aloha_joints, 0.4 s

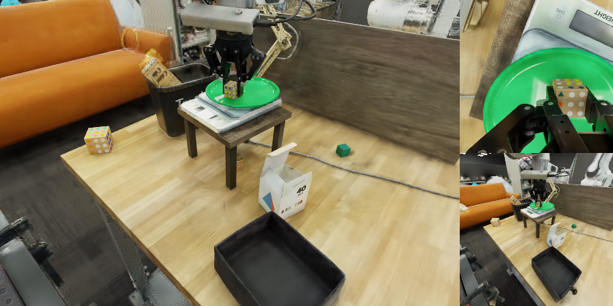R joints -14 28 13 -103 -7 129 -13, 648 -19 200, -2 2 -100, -23 97 2, 30. Camera 204 -387 457, 60 52 -61, 64 -76 -1
[-0.246, 0.483, 0.233, -1.791, -0.115, 2.250, -0.222, 0.34]

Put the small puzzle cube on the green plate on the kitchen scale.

[-0.244, 0.497, 0.230, -1.790, -0.119, 2.268, -0.219, 0.00]
